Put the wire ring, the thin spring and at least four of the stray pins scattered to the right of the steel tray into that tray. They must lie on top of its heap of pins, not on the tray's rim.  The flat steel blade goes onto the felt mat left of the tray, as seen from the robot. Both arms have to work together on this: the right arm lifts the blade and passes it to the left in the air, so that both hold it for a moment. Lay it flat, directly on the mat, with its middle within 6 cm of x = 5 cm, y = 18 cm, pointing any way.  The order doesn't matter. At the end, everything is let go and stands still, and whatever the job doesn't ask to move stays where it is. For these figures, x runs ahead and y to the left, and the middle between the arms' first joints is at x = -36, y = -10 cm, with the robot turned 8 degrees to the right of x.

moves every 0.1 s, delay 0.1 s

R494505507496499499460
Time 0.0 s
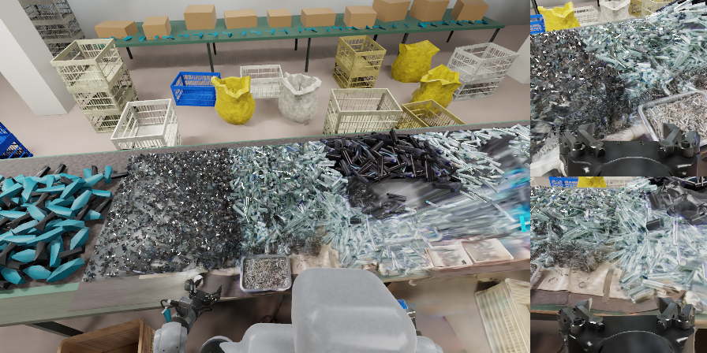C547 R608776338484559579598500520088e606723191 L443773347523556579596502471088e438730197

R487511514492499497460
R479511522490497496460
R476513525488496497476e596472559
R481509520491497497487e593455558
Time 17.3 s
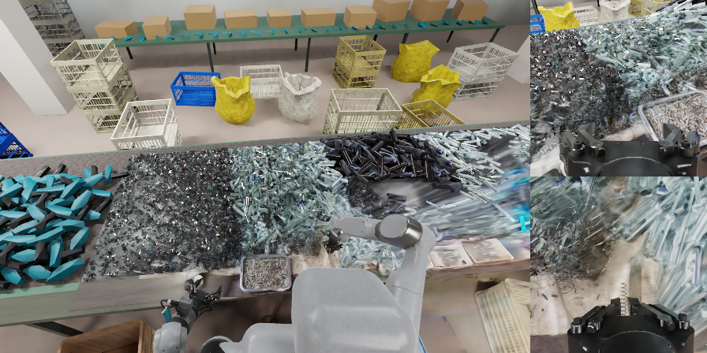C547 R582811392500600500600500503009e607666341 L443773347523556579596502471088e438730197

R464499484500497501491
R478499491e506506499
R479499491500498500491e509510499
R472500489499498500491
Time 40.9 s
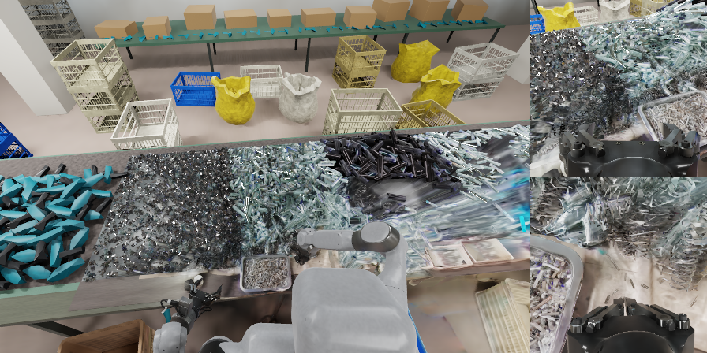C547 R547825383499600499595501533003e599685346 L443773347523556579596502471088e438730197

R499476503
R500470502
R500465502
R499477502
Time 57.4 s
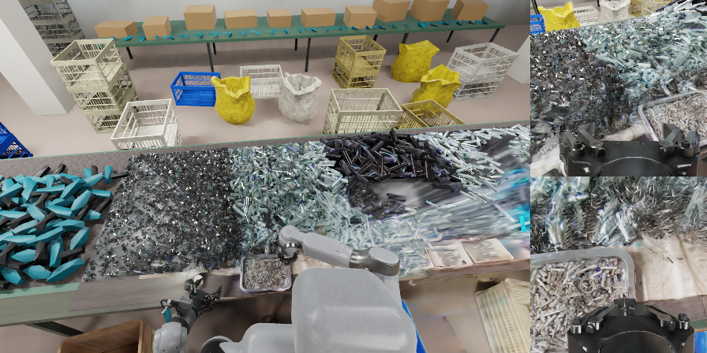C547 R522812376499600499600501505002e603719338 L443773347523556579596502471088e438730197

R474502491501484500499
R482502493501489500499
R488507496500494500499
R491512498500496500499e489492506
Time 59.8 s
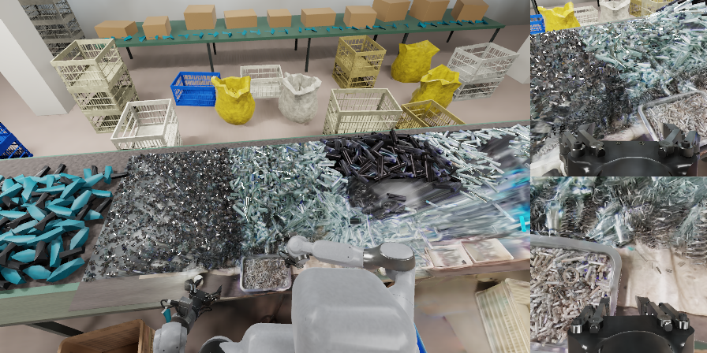C547 R537813377498599514598499519035e616708336 L443773347523556579596502471088e438730197

R521501501503501501500
R521502499503501501500e517491491
R526501502504501501500e522489487
R539501505505502500500
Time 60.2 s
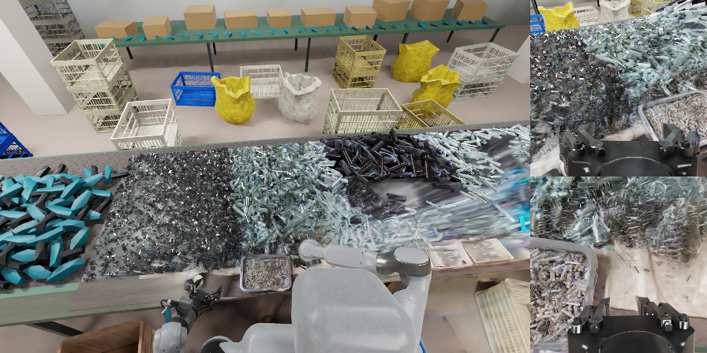C547 R546813378497598519598500518035e624706331 L443773347523556579596502471088e438730197

R521500502503501501500
R521501501503501501500
R527500503505501502500
R538502503505503501500
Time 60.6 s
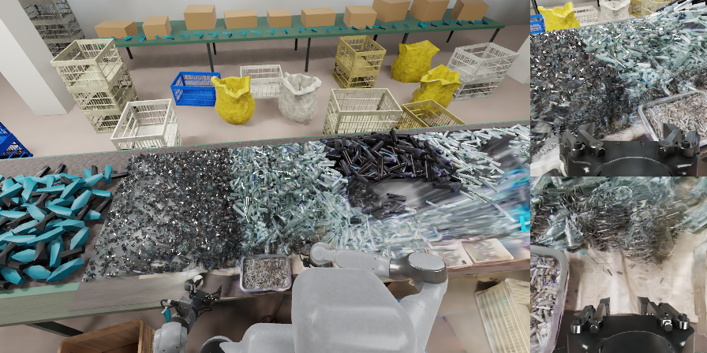C547 R557813380496597525599499516035e633703324 L443773347523556579596502471088e438730197

R521502500
R520502501503501501500
R527501503505501501500
R538503502505502501500
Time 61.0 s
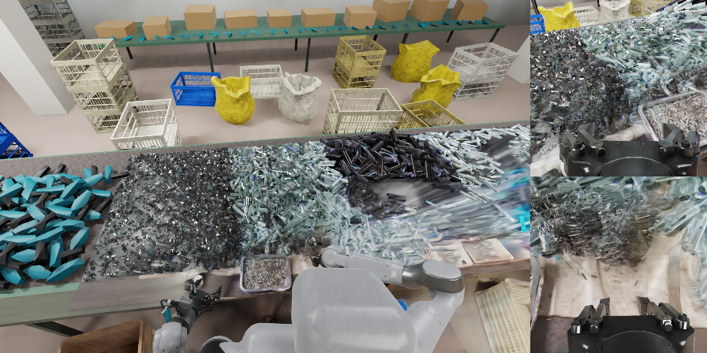C547 R571813382497594533599499512035e641702315 L443773347523556579596502471088e438730197

R520502500
R521502500502502501500
R522502503503501501500
R528503502503502500500
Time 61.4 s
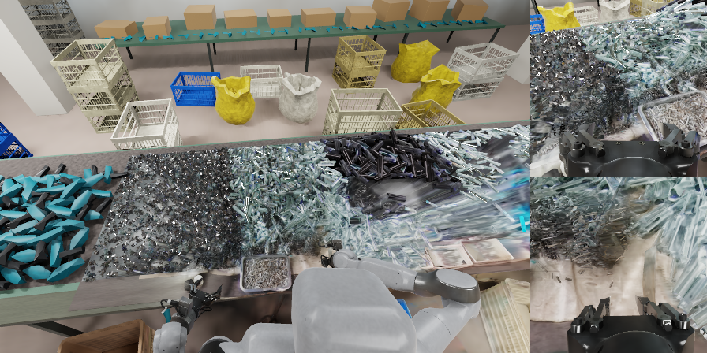C547 R581813383496593538599500511035e646700308 L443773347523556579596502471088e438730197

R520503501503501500500
R515502501
R509506499501501501500
R506508500
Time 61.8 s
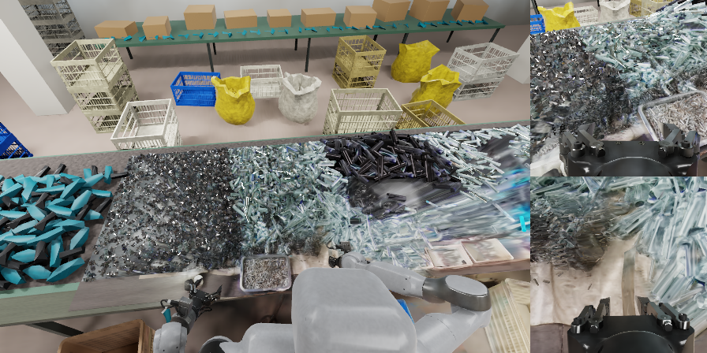C547 R587814384496591541600500509035e649699304 L443773347523556579596502471088e438730197

R505510498
R504508500
R503507500
R503507500501500500500
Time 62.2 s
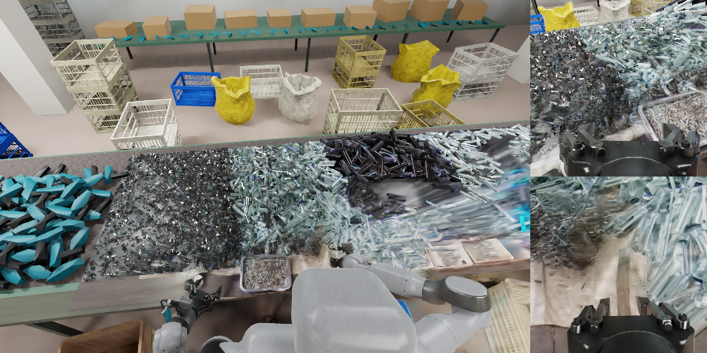C547 R589817384496591541600500509035e649700303 L443773347523556579596502471088e438730197

R502507500
R502507498
R501504500
R499502500
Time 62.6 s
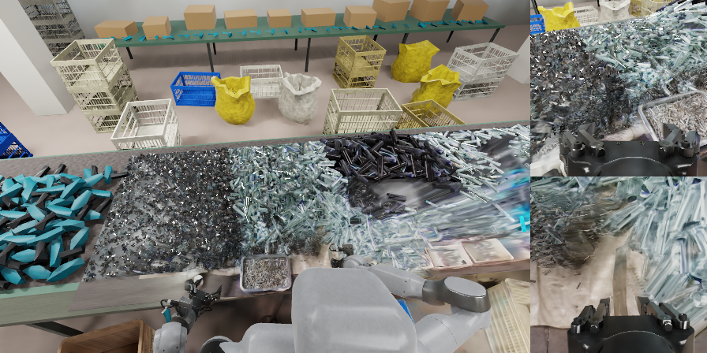C547 R590819384496591542600500509035e649700303 L443773347523556579596502471088e438730197

R498501500
R498501499
R499501499
R499501499
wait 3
R499508500500499500500
R498516501500498500500
R500516499
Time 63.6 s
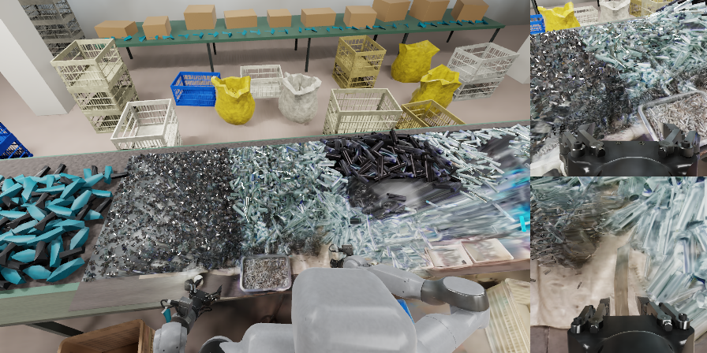C547 R589821384495591542599500510035e649701303 L443773347523556579596502471088e438730197

R502511500
R501506500
R501504500
R501502500500500500485
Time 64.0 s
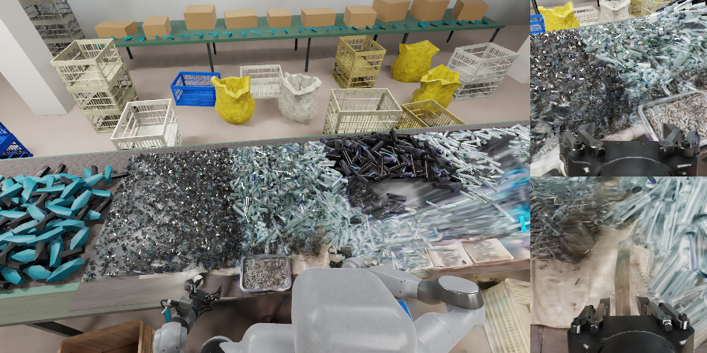C547 R589825384495591542599500511035e648703305 L443773347523556579596502471088e438730197

R501502499500500500485
R500501498500500500469
R500501498499500500474
R500500498499500500475
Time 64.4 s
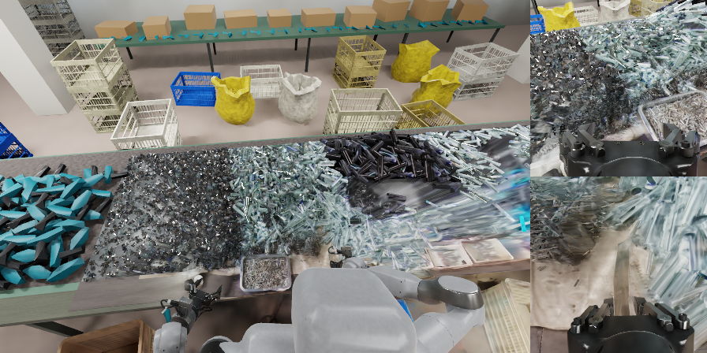C547 R589825385495590543599500511026e648703305 L443773347523556579596502471088e438730197

R500499498500500500475
R501497493
R503495487
R503484489
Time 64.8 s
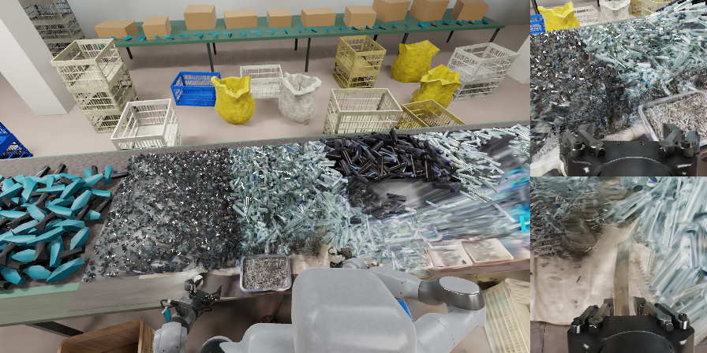C547 R589825382495591542599500511026e649702304 L443773347523556579596502471088e438730197

R501473493
R500466499e510492482
R500466500e509493483
R499480501
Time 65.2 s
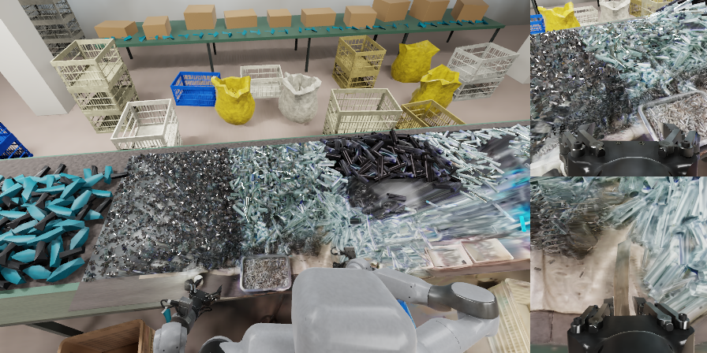C547 R590815379495591542599500511026e652699298 L443773347523556579596502471088e438730197

R499492501
R500497502
R501497502
R501497502
R501497502
R501498502
